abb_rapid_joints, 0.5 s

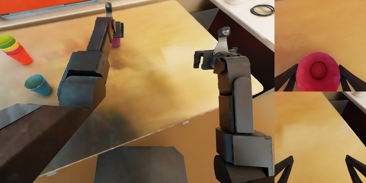R joints -11 10 -2 -106 -3 2 60, 604 -271 134, 84 -8 -54, -1 -99 14, 99. L joints 49 4 -1 43 -1 4 -46, 822 158 84, 71 -1 -70, 0 -100 1, 76. Torso joints 100. Base. Camera 217 25 508, 49 0 -87, 1 -100 0
T_ROB_R: MoveAbsJ [-10.8,10.4,-1.7,-106.1,-3.1,1.9,60.0], vmax, fine, tool0;
T_ROB_R: g_MoveTo 99.0;
T_ROB_L: MoveAbsJ [48.7,3.8,-1.2,43.0,-1.3,3.5,-46.3], vmax, fine, tool0;
T_ROB_L: g_MoveTo 76.0;
Set_torso [100.0];
Set_base [0.0,0.0,0.0];

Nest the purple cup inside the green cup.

T_ROB_L: MoveAbsJ [46.3,1.3,-0.6,52.8,-1.3,2.9,-57.6], vmax, fine, tool0;
T_ROB_L: g_MoveTo 70.2;
